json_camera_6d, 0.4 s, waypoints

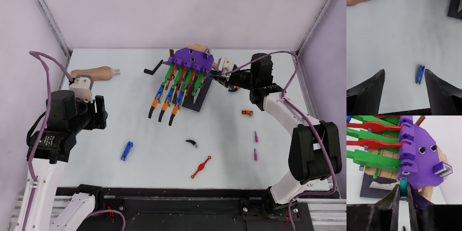R 148 -149 942, -84 -29 46, 32 -95 -1, 11. L -249 -9 811, 12 -43 89, 99 9 -9, 62. Camera 958, -1 -51 -86
{"right": {"position": [0.148, -0.149, 0.942], "rotation": [-0.439, -0.140, -0.888, 0.320, -0.947, -0.009], "gripper": 0.011}, "left": {"position": [-0.249, -0.009, 0.811], "rotation": [0.043, -0.898, -0.439, 0.992, 0.090, -0.086], "gripper": 0.062}}

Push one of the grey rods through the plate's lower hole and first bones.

{"right": {"position": [0.144, -0.152, 0.944], "rotation": [-0.443, -0.134, -0.887, 0.321, -0.947, -0.017], "gripper": 0.008}, "left": {"position": [-0.249, -0.010, 0.811], "rotation": [0.045, -0.897, -0.440, 0.993, 0.088, -0.079], "gripper": 0.063}}
